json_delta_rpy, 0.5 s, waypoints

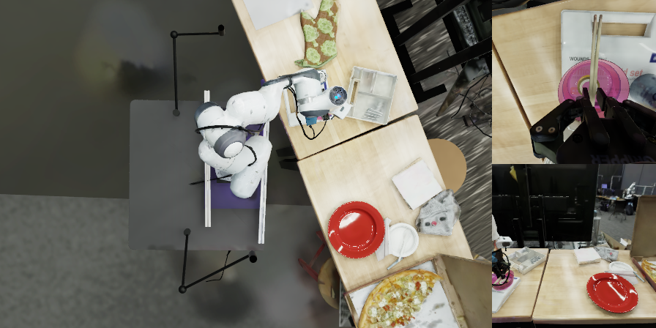R 305 261 81, 0 -1 -100, -20 98 -1, 21. Camera -68 25 1988, 3 -1 -100, 100 1 3

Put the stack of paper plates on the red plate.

{"arm": {"position": {"x": 0.0, "y": 0.0, "z": 2.0}, "rotation": {"roll": 0.4, "pitch": -0.5, "yaw": -0.2}, "grip": 0.39}}
